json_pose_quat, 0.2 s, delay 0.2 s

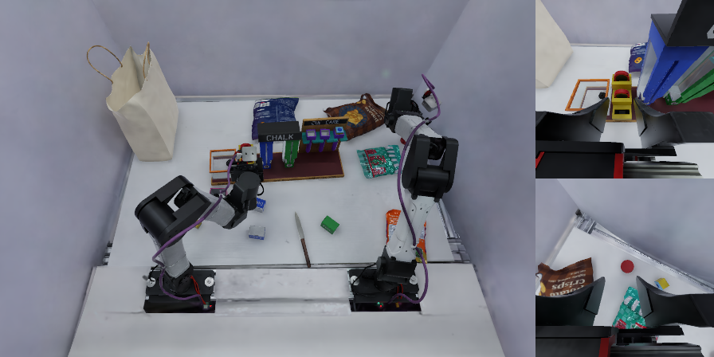R 525 -471 96, 44 -70 -56, -87 -49 -7, 62. L 368 110 114, 99 6 -14, 6 -100 1, 48. Camera -171 40 954, 49 0 -87, -1 -100 0
{"right": {"position": [0.525, -0.471, 0.096], "rotation": [0.208, 0.754, -0.461, 0.420], "gripper": 0.062}, "left": {"position": [0.368, 0.110, 0.114], "rotation": [0.017, -0.753, -0.023, -0.657], "gripper": 0.048}}

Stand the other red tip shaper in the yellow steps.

{"right": {"position": [0.526, -0.486, 0.072], "rotation": [0.229, 0.757, -0.470, 0.392]}, "left": {"position": [0.368, 0.110, 0.113], "rotation": [0.019, -0.755, -0.022, -0.655]}}
